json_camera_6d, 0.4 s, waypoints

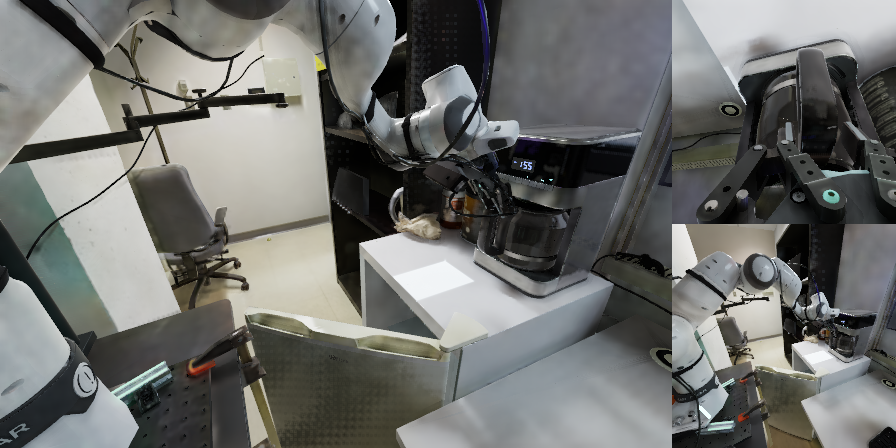R 387 -36 661, 55 73 40, -13 -40 91, 49. Camera 463, -7 -91 -42
{"arm": {"position": [0.387, -0.036, 0.661], "rotation": [-0.825, 0.550, 0.129, -0.128, -0.403, 0.906], "gripper": 0.049}}

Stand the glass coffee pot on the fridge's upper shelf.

{"arm": {"position": [0.385, -0.036, 0.660], "rotation": [-0.826, 0.549, 0.128, -0.128, -0.402, 0.907], "gripper": 0.049}}
